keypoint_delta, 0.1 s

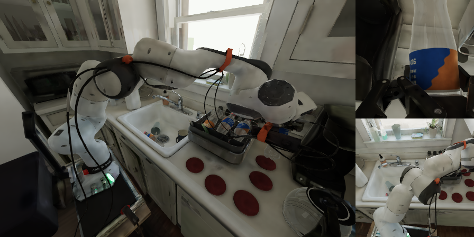R 444 323 441, 63 62 46, -68 15 72, 66. Camera 563, 0 54 84, 100 0 0

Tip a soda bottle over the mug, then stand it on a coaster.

R531547490473493548529465495
